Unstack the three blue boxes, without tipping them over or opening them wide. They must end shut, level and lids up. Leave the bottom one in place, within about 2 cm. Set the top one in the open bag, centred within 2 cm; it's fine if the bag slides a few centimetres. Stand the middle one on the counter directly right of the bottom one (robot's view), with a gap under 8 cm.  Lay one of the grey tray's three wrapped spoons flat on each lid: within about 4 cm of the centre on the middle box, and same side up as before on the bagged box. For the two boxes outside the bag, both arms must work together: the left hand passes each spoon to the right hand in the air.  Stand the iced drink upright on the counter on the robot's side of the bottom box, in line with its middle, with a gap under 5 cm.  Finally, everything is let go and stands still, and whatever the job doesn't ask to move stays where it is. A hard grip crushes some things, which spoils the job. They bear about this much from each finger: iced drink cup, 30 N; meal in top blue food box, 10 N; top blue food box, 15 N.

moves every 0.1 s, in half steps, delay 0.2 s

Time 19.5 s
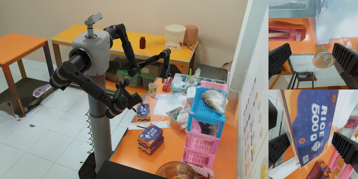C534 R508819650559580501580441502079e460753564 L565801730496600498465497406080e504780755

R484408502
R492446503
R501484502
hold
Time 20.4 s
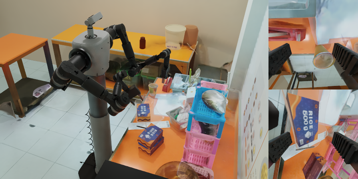C534 R505801649560580500580440498079e464747563 L565801730496600498465497406080e504780755

R599500387524576513500e491504469
R603502362528588513500e489504464
R597504341531598514500e489502459
R586506323533604515500e488500455
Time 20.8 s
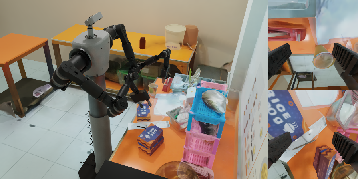C534 R523801631550586487572450452079e462748558 L565801730496600498465497406080e504780755

R571506316535604515500e487500454
R551506315535604515500e486498452
R532506322533600514500e488496455
R518506340530592512500e489496457
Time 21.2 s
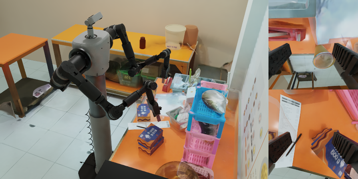C534 R540802595527594481518475405079e460748549 L565801730496600498465497406080e504780755

R507506363528580511500e488494462
R501504387523564511500e490494467
R497500418518548508500e493496475
R497500452510528505500e494498485
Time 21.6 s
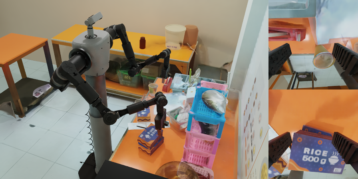C534 R543803561507599493453497412079e458747541 L565801730496600498465497406080e504780755

R498500482504510500500e497500492
R499500496
hold
hold
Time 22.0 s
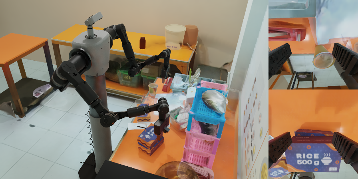C534 R542803555504600497442500418079e457747539 L565801730496600498465497406080e504780755

hold
R496512500
R492522503
R489528504
R489524504
R492526503
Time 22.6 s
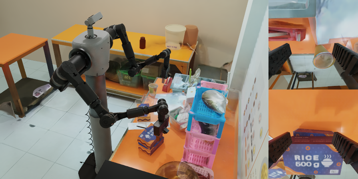C534 R541806556504600497442500419079e456748538 L565801730496600498465497406080e504780755

R496528501
R496528501
R496524501
R491522505
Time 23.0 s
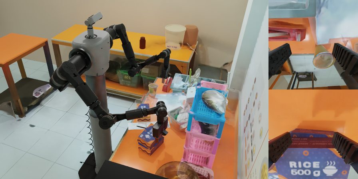C534 R540811556505600497442500419079e454751539 L565801730496600498465497406080e504780755

R486522509
R481514513
R478506515
R484502510
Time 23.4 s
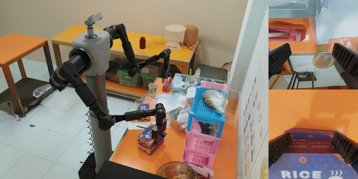C534 R538816557504600497442500419079e452753539 L565801730496600498465497406080e504780755

R483502511
R480500514
R484502510
R501496497
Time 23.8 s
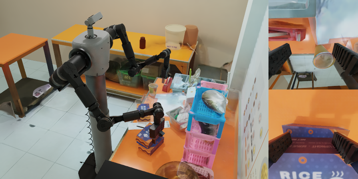C534 R535816560505600497442500419079e450755539 L565801730496600498465497406080e504780755

R514488491
R512456491
R507424495
R478422516486492497500
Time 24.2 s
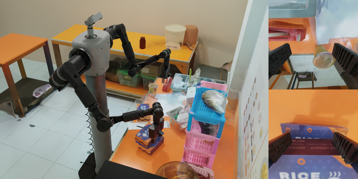C534 R534814560504600497442500419079e449755538 L565801730496600498465497406080e504780755

R449434536473482495500
R437442549470476494500
R439442548470478494500
R436440547470478494500
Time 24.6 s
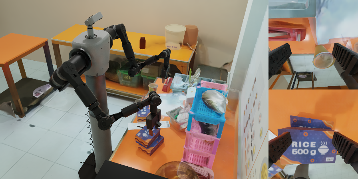C534 R527799564506599485448490415079e451752536 L565801730496600498465497406080e504780755

R437438549470476494500
R437438549471476496500
R438438553471478496500
R468464533483488495500
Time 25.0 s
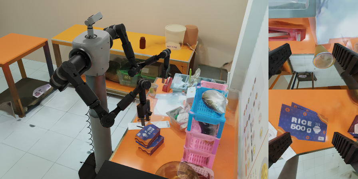C534 R513787573513593465462472412079e453751538 L565801730496600498465497406080e504780755

R495488515497494497500
hold
hold
hold
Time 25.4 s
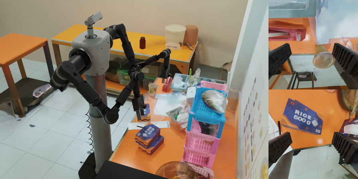C534 R507781579517588456468463413079e456748541 L565801730496600498465497406080e504780755

R500504500498500501500e500500500
R497520499492496503500e500504504
R491540499484492504500e497510510
R485558499477488506500e495514515
R480570499469484509500e495518521
R480578497462480508500e494520524
R479580495460474506500e494520525
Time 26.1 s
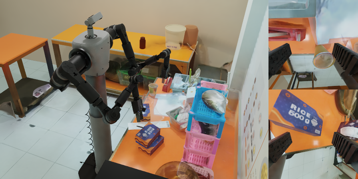C534 R505789578518582446474450417079e455750543 L565801730496600498465497406080e504780755

R478578491455470504500e494520525
R483572487449466502500e493520528
R490562489449462500500e493520528
R496550495450460497500e495518527
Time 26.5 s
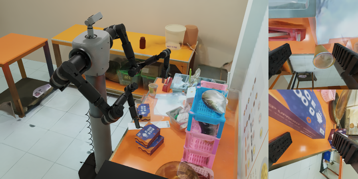C534 R502805575529561426491425434079e454754548 L565801730496600498465497406080e504780755

R503540501451456495500e497516527
R507530508452454492500e496514525
R511520513456456491500e498512524
R512512521462460490500e499510522
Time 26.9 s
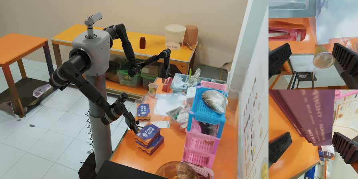C534 R502815574554530422503406466079e453758553 L565801730496600498465497406080e504780755

R513506525467464491500e501508521
R511504524474470493500e500506517
R508502521481478494500e500504513
R503502514490488495500e501504508
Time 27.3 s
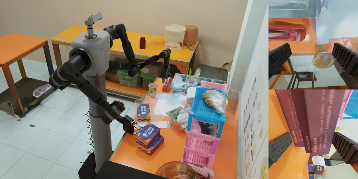C534 R505816578576506435502400493079e453760557 L565801730496600498465497406080e504780755

R502502506497494499500e499502503
hold
hold
hold
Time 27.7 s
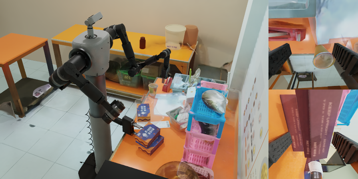C534 R506817580581500442500400500079e453760559 L565801730496600498465497406080e504780755

hold
R508496493
R519494487
R519494487
R518496485
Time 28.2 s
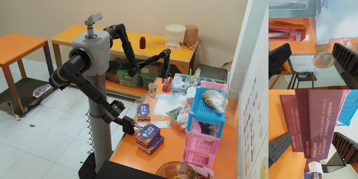C534 R507817580582500442500400500079e454760558 L565801730496600498465497406080e504780755

R520498484
R522498484
R522498484e495500487
R522498484e495500487
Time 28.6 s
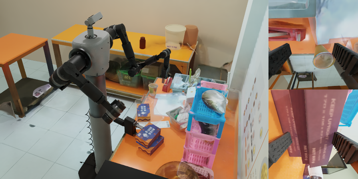C534 R511816577582501443500400500079e455758556 L565801730496600498465497406080e504780755

R518502480
R513502489498502501495
R504504494498502501495
R500504500500500500493
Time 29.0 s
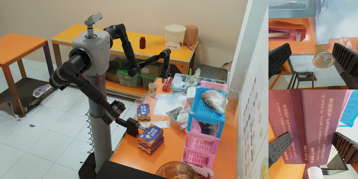C534 R515816574582500442500400500078e454757553 L565801730496600498465497406080e504780755

R500500500500500500493
R500500500500500500493
R500500500500500500493
R500500500500500500493
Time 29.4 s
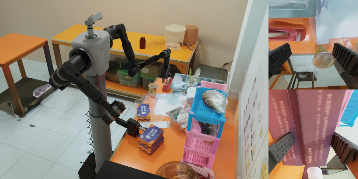C534 R516816573581500442500400501068e454757553 L565801730496600498465497406080e504780755

R500500500500500500493
R500500500500500500493
R500500500500500500493
R500500500500500500495
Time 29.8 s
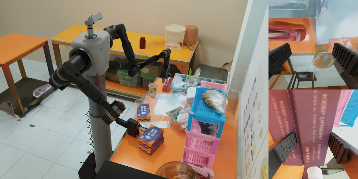C534 R516816573581500442500400501057e454757553 L565801730496600498465497406080e504780755

hold
hold
hold
hold
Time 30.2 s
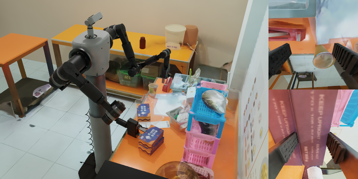C534 R516816573581500442500400501054e454757553 L565801730496600498465497406080e504780755

R500500500500500500495
R500500500500500500495
R500500500500500500495
R500500500500500500507
hold
R500494500
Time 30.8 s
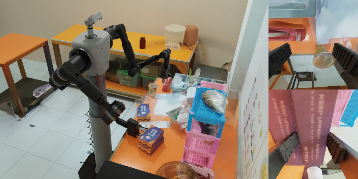C534 R516816573581500442500400501053e454757553 L565801730496600498465497406080e504780755

R500488500
R500478500
R500468500
R498454484508502510500
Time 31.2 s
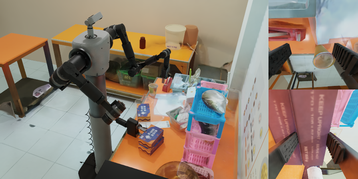C534 R516815574581501442501400500053e455756552 L565801730496600498465497406080e504780755

R497444469516506522500
R503458473510504511500
R507482489
hold
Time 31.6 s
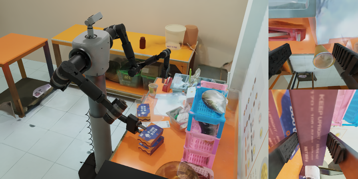C534 R515807570579512440510401493053e458748545 L565801730496600498465497406080e504780755

hold
R504502477501498502500e501486478
R511508415503496509500e499450432
R509508339506498515500e491406382
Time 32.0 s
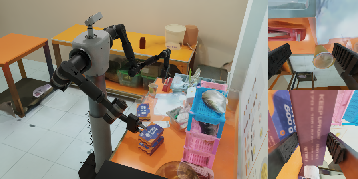C534 R515806569580513441510401493053e458745541 L565801730496600498465497406080e504780755

R491502286509502520500e472374355
R463494277514510520500e456364358
R446484300514516516500e446378383
R456484369508512510500e458418426
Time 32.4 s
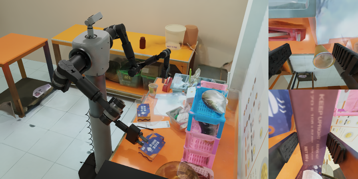C534 R514810538578528443523404484053e455728521 L565801730496600498465497406080e504780755

R479488444501506504500e481464471
R497494486
hold
hold
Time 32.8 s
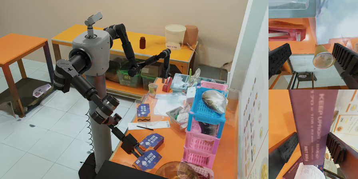C534 R506808515571536440528407477053e448713507 L565801730496600498465497406080e504780755

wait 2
R500512500
R500524500
R498530501
R499526503
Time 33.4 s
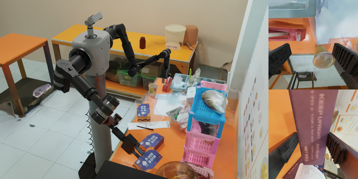C534 R507809515572536440528407477053e449714507 L565801730496600498465497406080e504780755

R499526503
R500528500
R500530500
R498526501
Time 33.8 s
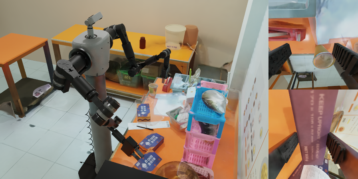C534 R507815515572536440528407477053e449718509 L565801730496600498465497406080e504780755

R498524501
R498528501
R500530500
R500526500
